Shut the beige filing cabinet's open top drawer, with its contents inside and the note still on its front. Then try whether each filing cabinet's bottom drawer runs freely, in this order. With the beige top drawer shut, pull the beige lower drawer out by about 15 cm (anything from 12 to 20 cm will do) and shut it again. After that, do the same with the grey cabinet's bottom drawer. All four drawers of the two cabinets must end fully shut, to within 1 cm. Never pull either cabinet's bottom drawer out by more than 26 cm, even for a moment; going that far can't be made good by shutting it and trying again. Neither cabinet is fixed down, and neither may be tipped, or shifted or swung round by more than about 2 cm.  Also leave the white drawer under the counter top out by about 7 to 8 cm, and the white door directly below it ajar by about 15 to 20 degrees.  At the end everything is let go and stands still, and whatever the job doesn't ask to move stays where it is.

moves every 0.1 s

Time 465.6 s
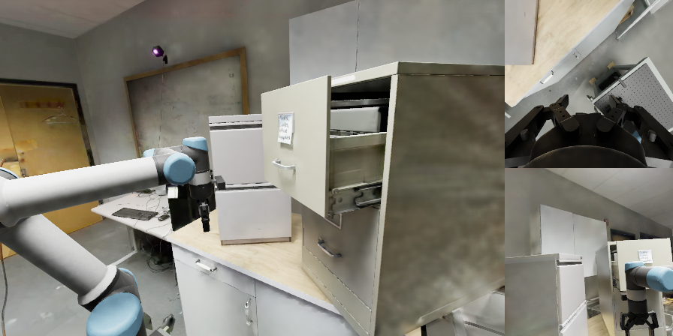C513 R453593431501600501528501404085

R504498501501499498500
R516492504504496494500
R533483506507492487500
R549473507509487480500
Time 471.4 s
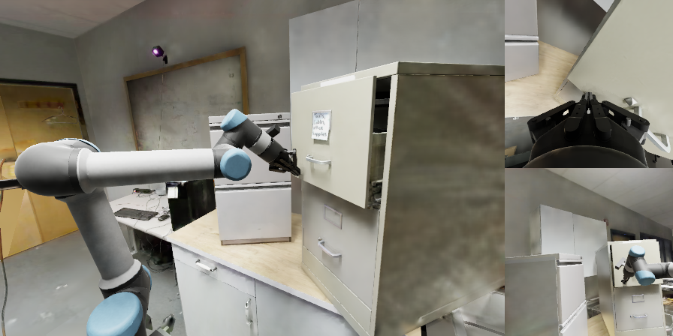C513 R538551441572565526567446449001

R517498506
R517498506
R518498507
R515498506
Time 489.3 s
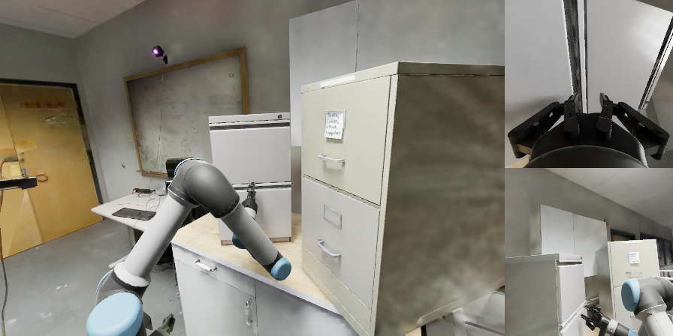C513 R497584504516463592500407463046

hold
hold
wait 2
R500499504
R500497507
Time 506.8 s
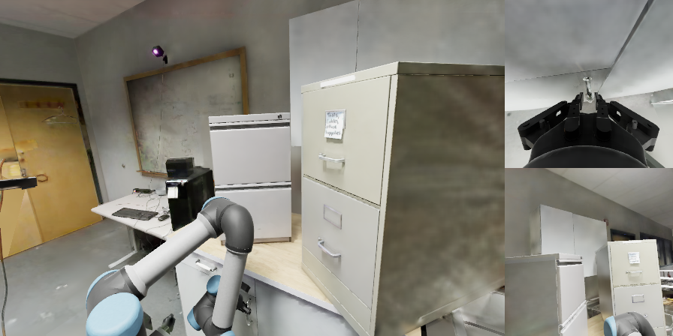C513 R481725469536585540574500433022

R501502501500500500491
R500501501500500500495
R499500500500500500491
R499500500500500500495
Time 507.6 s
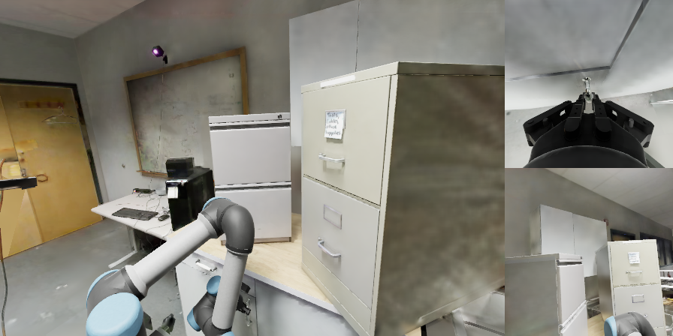C513 R481726468535585539575500433012

R499498499499501501488
R498498497498501502490
R496498494496502504490
R494498492495502504490
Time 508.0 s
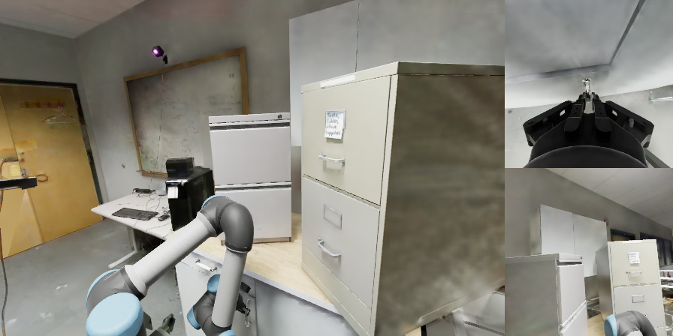C513 R480726466533587536574500432012

R492498489494503506490
R490498488494503506490
R490498488494503506490
R490498488494504505490
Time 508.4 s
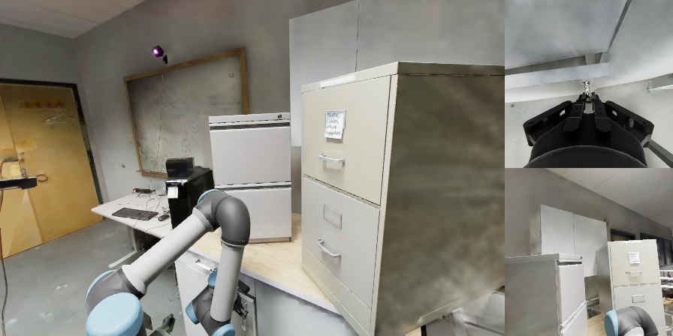C513 R476726462527592528571500430012

R490498488495504505490
R489498487495504505490
R489498487495503505490
R491498489496503505490
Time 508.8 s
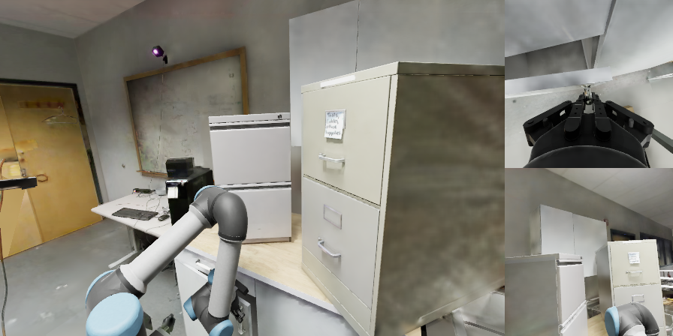C513 R472726458522595521568500427012

R491498490496503504490
R490498489497503504490
R489498488496503503490
R488498488497503504490
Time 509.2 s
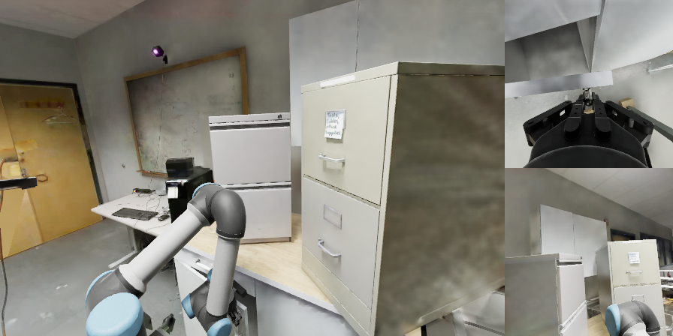C513 R469726454518597516565500424012

R489498488497504504490
R488498488497504504490
R489498488496504504490
R493498492498502502490
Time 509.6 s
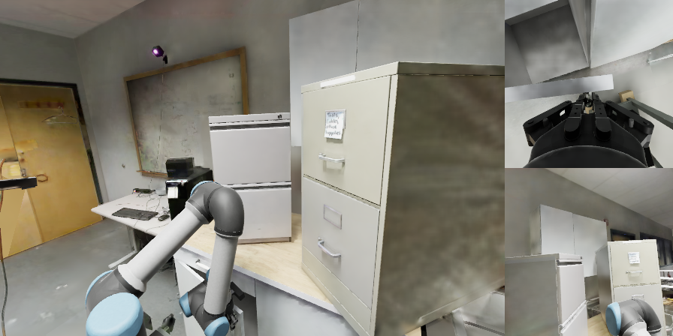C513 R464726449513599511562500421012

R493498492499502501490
R492498492499503501490
R489498489498504501490
R489498489498504502490
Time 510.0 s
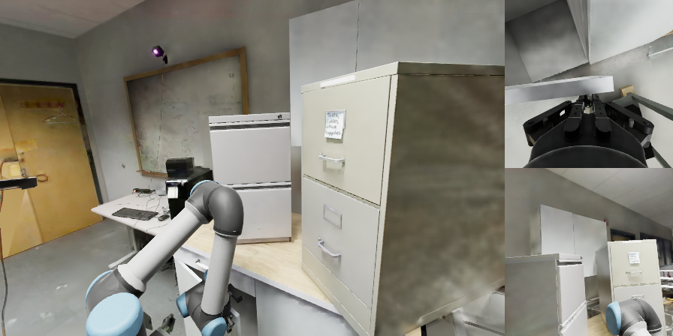C513 R461726446511599508559500419012

R489498489499503501490
R489498489499503501490
R490498490499503501490
R490498490499504501490
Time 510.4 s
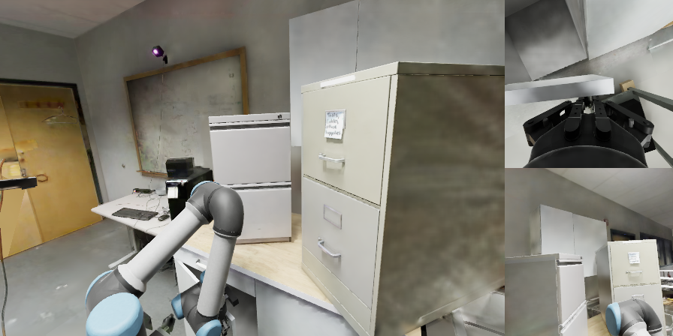C513 R456726442509599506556500417012

R490498490499504501490
R493498493
R495498494
R496498495500502499490
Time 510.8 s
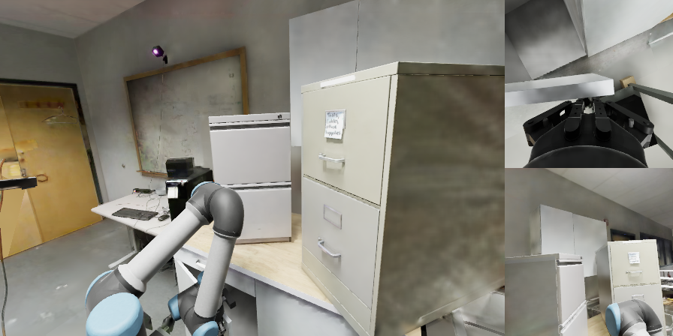C513 R453726440507600505554501416012

R495498494
R497498496
R499498498500501499524
R501498499500501499524
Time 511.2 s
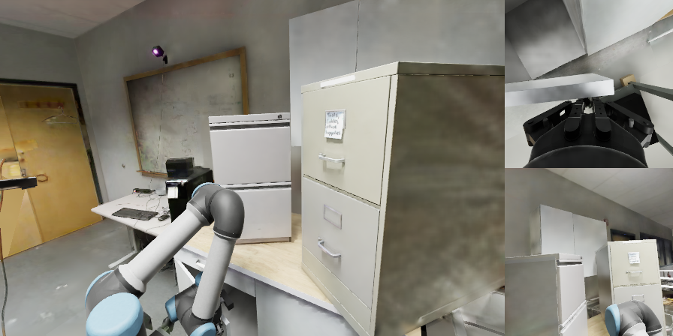C513 R451726439508600505552501415017

R502497499500501499524
R502497499500500499514
R501488500
R501480500
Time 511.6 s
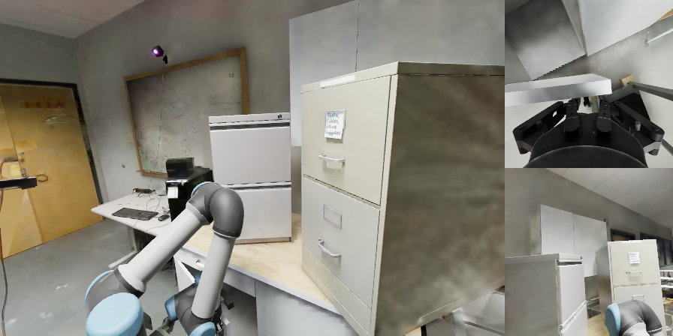C513 R452723439508600505552500415036

R500461500
R500450500
R498440504501493497500
R496441507503486493500
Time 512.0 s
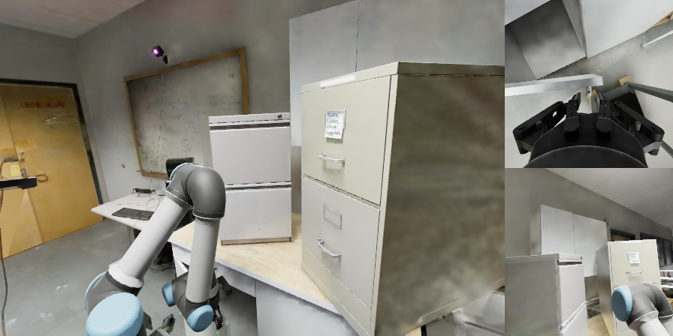C513 R451706439510599506556500417036

R489448513504481490500
R483455516504481490500
R486475512502487494500
R493489505501494497500
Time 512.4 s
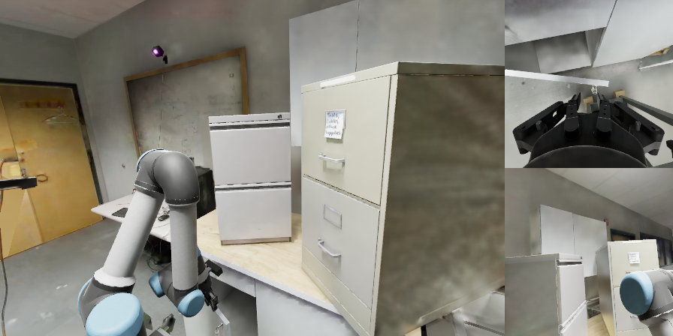C513 R447692444518597513571496429036

hold
hold
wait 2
R501500502499498499500
R505501509498491495500
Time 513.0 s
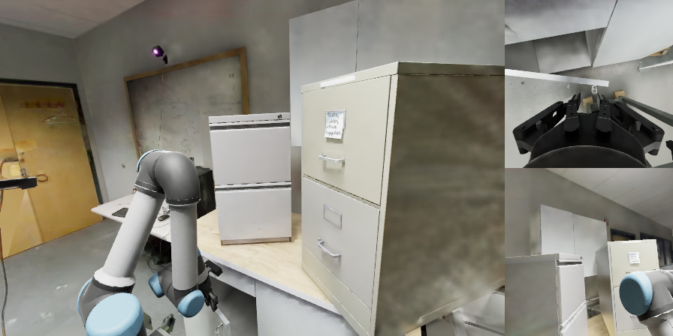C513 R447692444519597513572495431036

R509501521496482488500
R512501534494473482500
R511500547492467476500
R506498557491463472500
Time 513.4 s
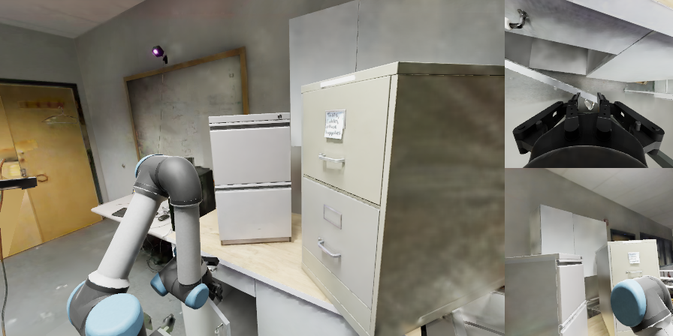C513 R451692457537592515587472459036

R496495565490460468500
R483492569489460467500
R470490569489461465500
R458489565490465466500
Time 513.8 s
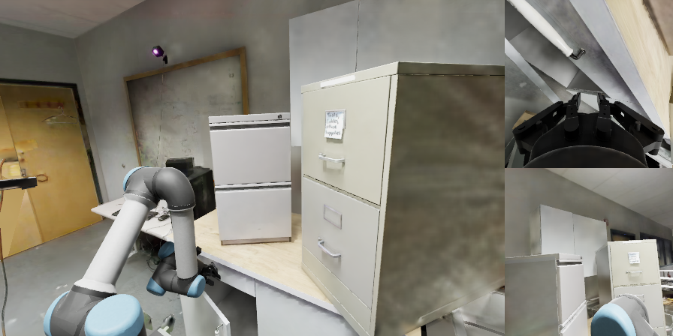C513 R444689480561574529575434507036

R448489557491468466500
R443489546493473469500
R442491534494478473500
R448493523496484478500
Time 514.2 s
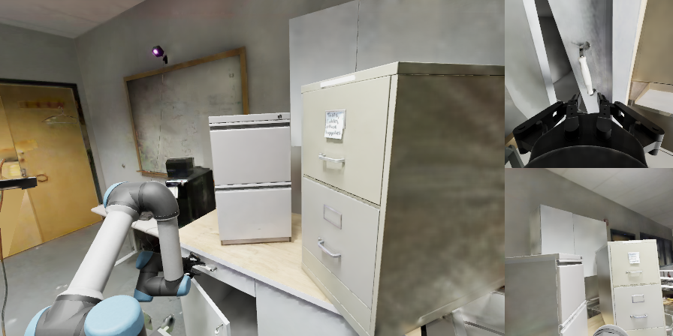C513 R425685496573551545540414533036

R458495514497488483500
R473498507498493489500
R488499503499497495500
R497500501
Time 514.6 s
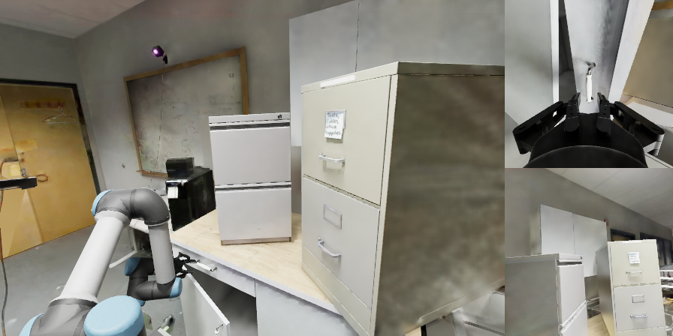C513 R416684499575543550525411538036

hold
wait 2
R502503502
R505504504
R509506507
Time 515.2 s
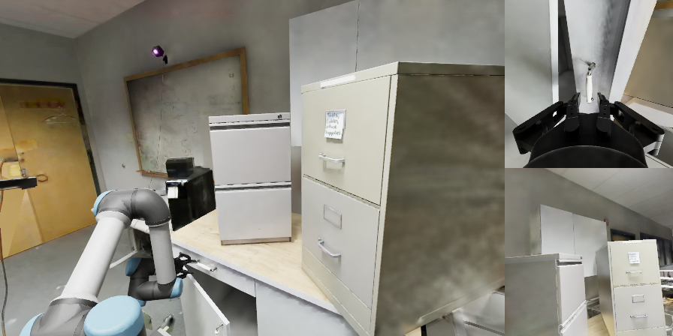C513 R417685499575542550525411538036

R512506508
R513507509
R513507509
R513508509
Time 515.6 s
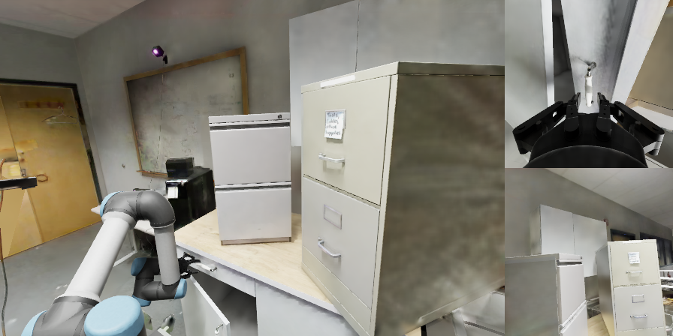C513 R421687502575542550525411538036

R513508509
R511507508
R509505507
R507504505500500501490
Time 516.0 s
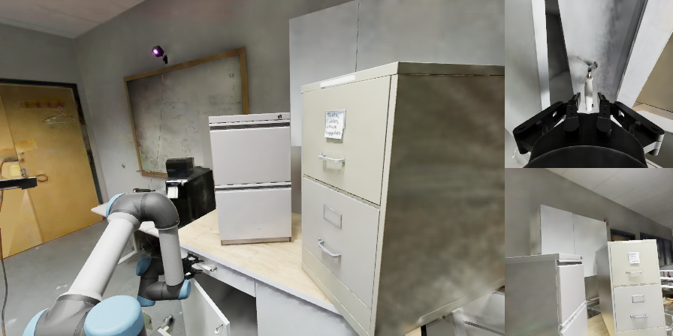C513 R425690505575543550525411538035

R507504505500500501490
R505503504500500500486
R504502503500500500494
R502501501500500500490
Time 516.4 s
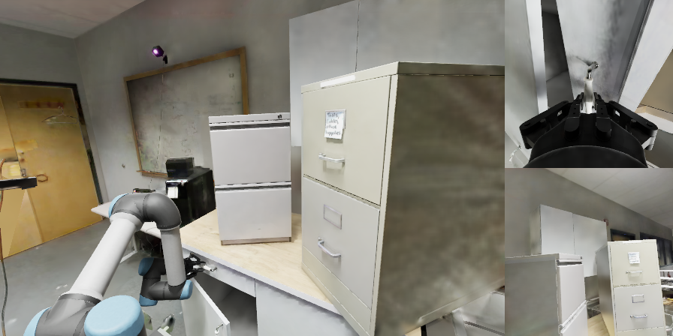C513 R426690506575543550525411538020

R501501501500500500495
R500500501500500500491
R500500500500500500495
R500500500500500500491
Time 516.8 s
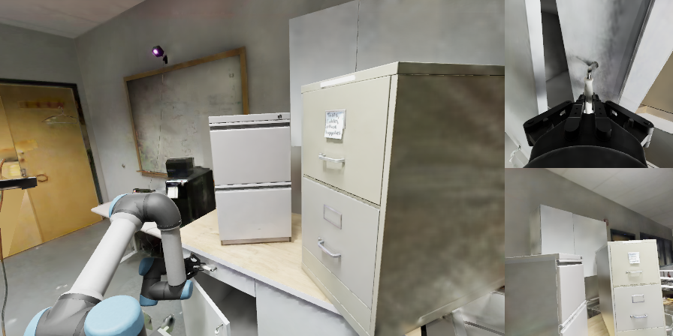C513 R426691506575543550526411538011

R500500500500500500494
R500500500500500500488
R500500499500500500488
R498500498500500500488
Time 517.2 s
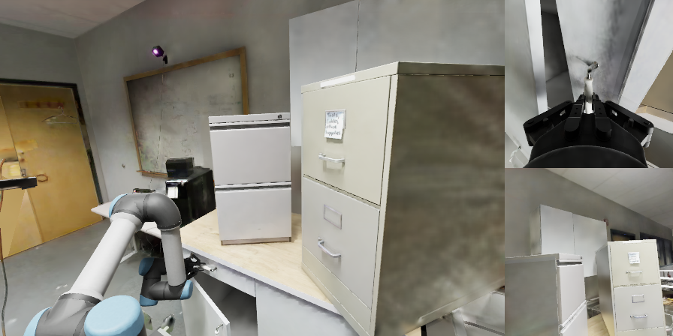C513 R426691506575543550526411538011

R497500496
R495500493
R494500491
R492500488
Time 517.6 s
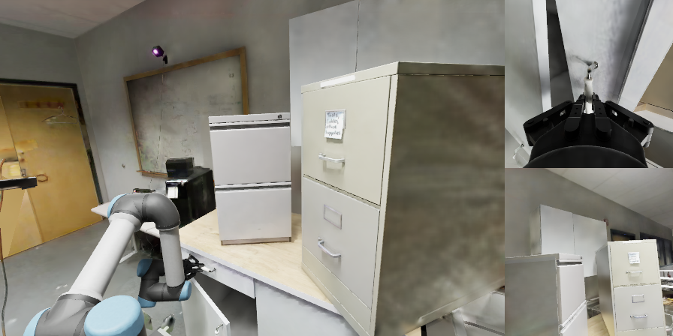C513 R425691504575543550526411537011

R491500487
R491500486
R492500488
R492500489
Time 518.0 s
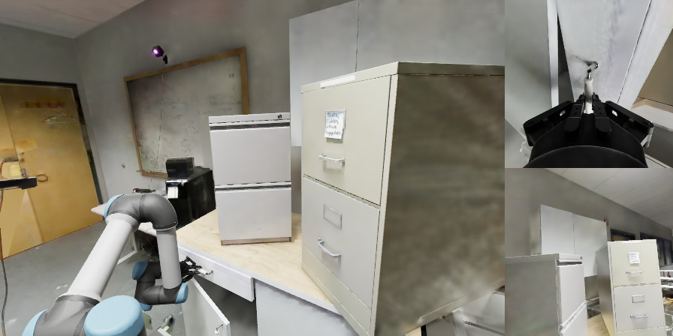C513 R422691500575543550526411537011

R493500490
R494500491
R495500492
R495500493
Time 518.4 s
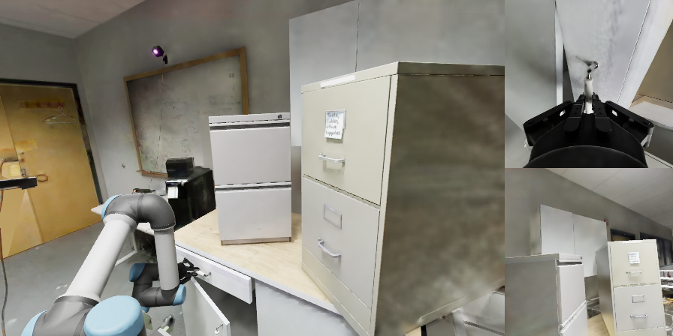C513 R420691497575543550526411537011

R495500493
R495500493
R496500494
R496500494
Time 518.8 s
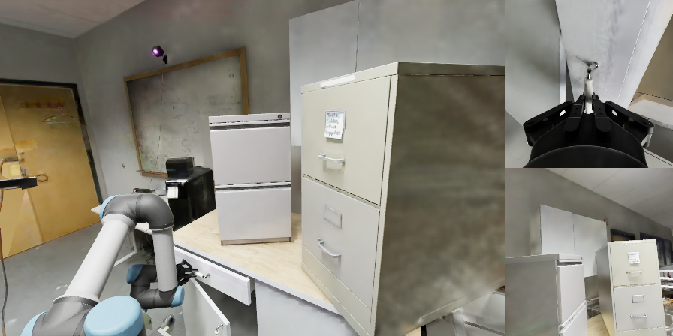C513 R419691495575543550526411537011

R497500495
R497500495
R497500496
R497500496
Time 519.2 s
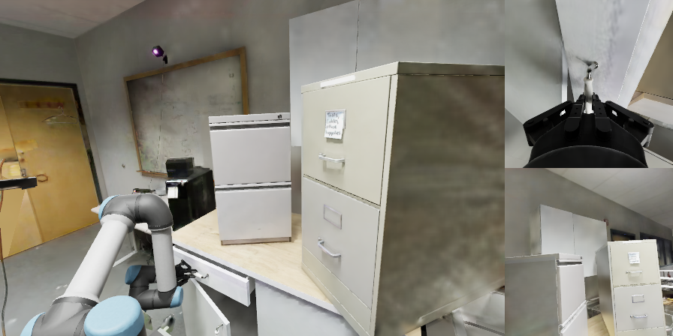C513 R418691493575543550526411537011

R497500496
R497500496
R498500496
R498500497
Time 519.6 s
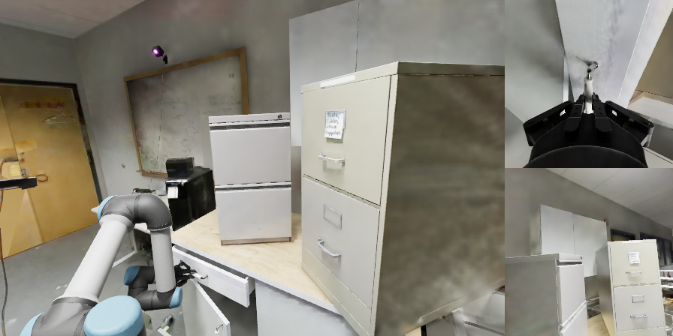C513 R417691492575543550526411537011

R498500497
R498500497
R498500497
R498500497
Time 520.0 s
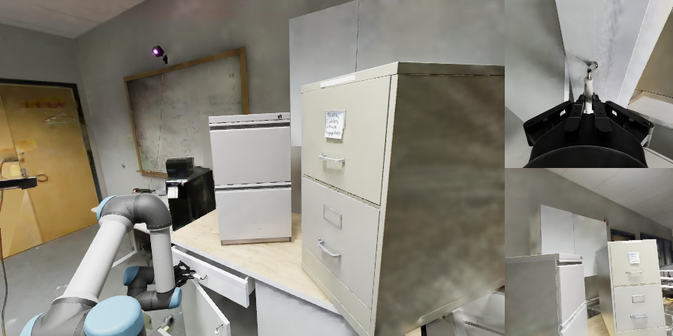C513 R417691492575543550526411537011

R497500496
R497500496
R498500497
R499500498
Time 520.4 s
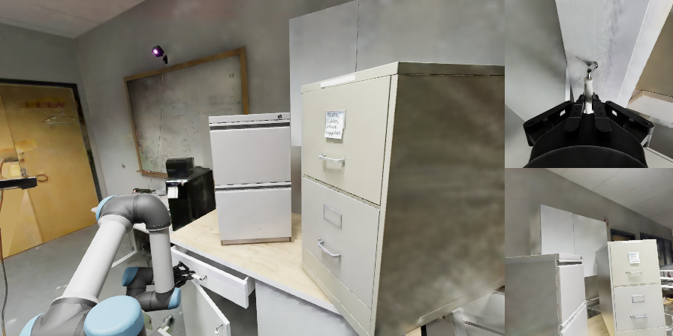C513 R416691491575543550526411537011

hold
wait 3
R499500499500500500514
R499500499500500500510
R499499499500500500522
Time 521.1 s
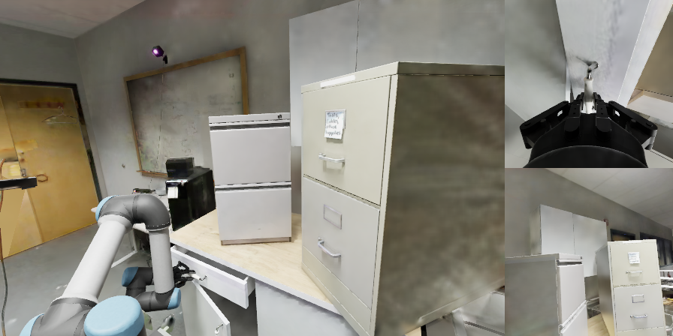C513 R416691490575543550526411537021

R499499499500500500514
R496496498500500500519
R493494496500500500509
R487488491500500500525
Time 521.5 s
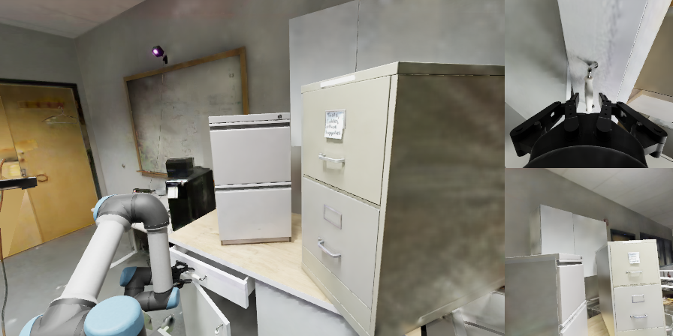C513 R414690489575543550526411538043

R483484488500500500518
R479475485501500500533
R478471485501500500521
R481469487501500500525
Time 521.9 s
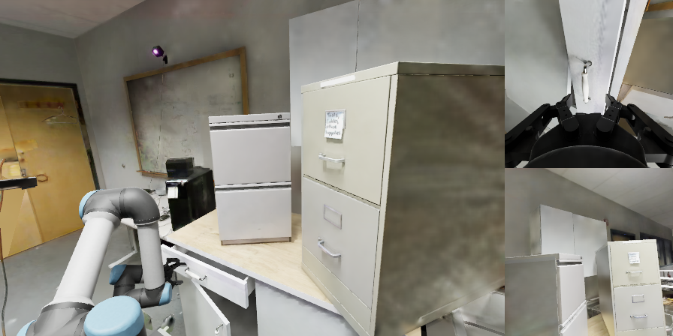C513 R407682484575543550525411538073

R484471491500500500515
R492481496500500500509
R496491499
hold
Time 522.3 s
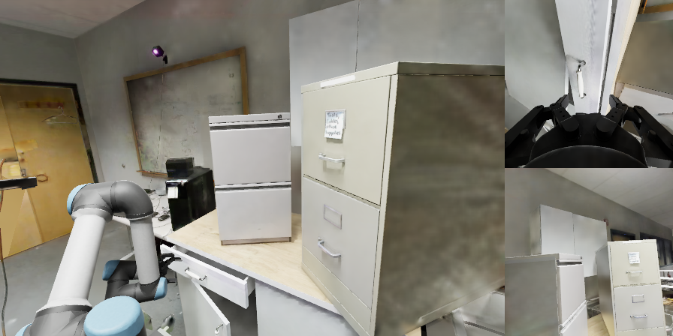C513 R404676482575543550525411538085

hold
hold
hold
hold
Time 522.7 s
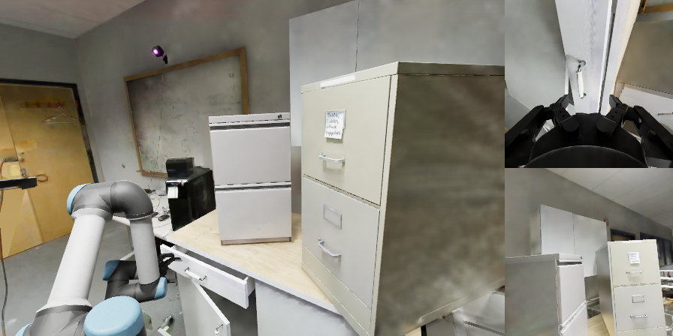C513 R404676482575543550525411538085

hold
hold
hold
hold
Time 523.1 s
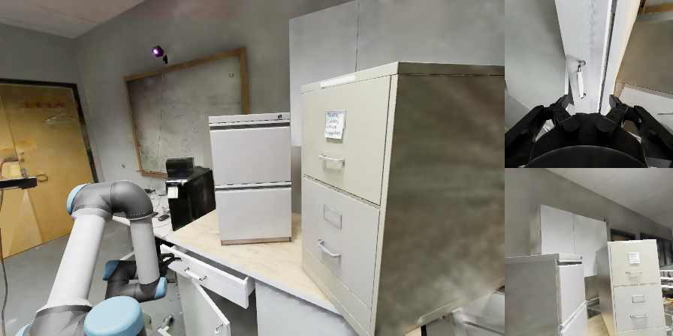C513 R404676482575543550525411538085

hold
hold
hold
hold
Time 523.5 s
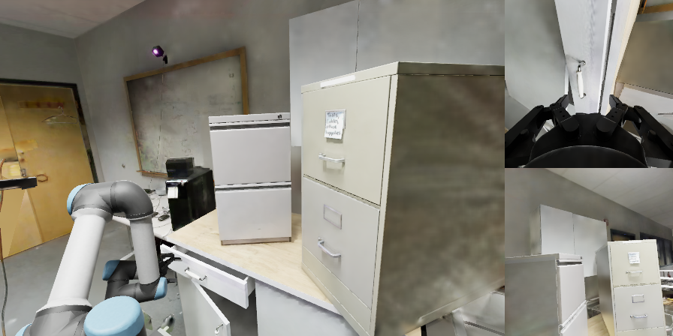C513 R404676482575543550525411538085

done
